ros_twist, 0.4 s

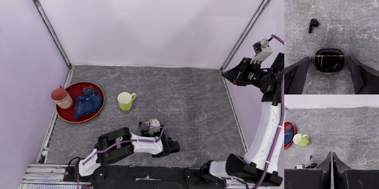R 336 -312 430, 83 38 -40, 24 -90 -35, 0. L 223 -24 23, 83 26 -50, 30 -95 0, 73. Camera -101 24 939, 54 0 -84, 2 -100 1

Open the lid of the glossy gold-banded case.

right_twist: {linear: {x: 0.000, y: 0.000, z: 0.000}, angular: {x: 0.00, y: 0.00, z: 0.00}}
right_gripper: {position: 0.000}
left_twist: {linear: {x: -0.001, y: -0.001, z: 0.000}, angular: {x: 0.00, y: -0.01, z: 0.02}}
left_gripper: {position: 0.033}
